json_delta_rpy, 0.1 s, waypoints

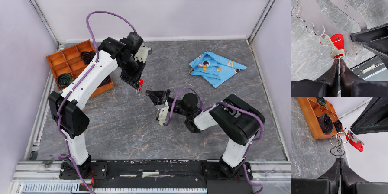R 295 23 164, 31 95 8, 49 -23 84, 2. L 306 71 211, 18 -29 -94, -46 -87 18, 2. Camera -164 2 955, 49 4 -87, 1 -100 -4

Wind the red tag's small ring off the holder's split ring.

{"right": {"position": {"x": -5.1, "y": -0.4, "z": -22.0}, "rotation": {"roll": -3.2, "pitch": 7.5, "yaw": -0.3}, "grip": 0.00}, "left": {"position": {"x": 6.6, "y": -5.7, "z": 8.7}, "rotation": {"roll": -0.2, "pitch": -2.0, "yaw": 0.9}, "grip": 0.00}}
